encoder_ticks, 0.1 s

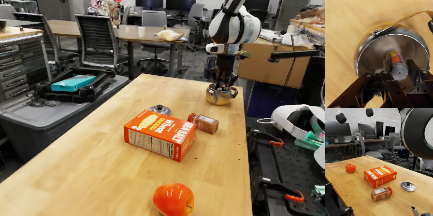R joints -26 21 -18 -134 17 152 -115, 358 -358 63, -1 1 -100, -84 54 1, 27. Camera 346 573 423, 26 -85 -46, -95 -31 4
1756,2283,1849,519,2240,3778,738,27

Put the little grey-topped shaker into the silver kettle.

1753,2304,1853,534,2246,3795,728,41
